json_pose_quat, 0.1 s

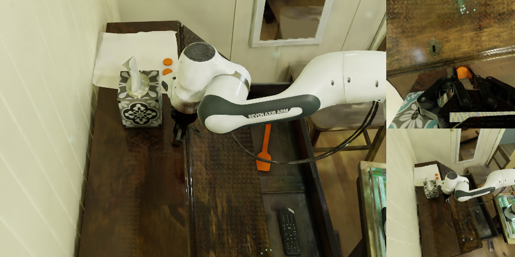R 735 -58 404, 17 1 -98, -1 100 1, 31. Camera 579 642 1374, 10 -61 -79, -99 -15 0
{"arm": {"position": [0.735, -0.058, 0.404], "rotation": [0.088, -0.005, 0.996, 0.003], "gripper": 0.031}}

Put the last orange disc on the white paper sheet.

{"arm": {"position": [0.736, -0.059, 0.412], "gripper": 0.000}}
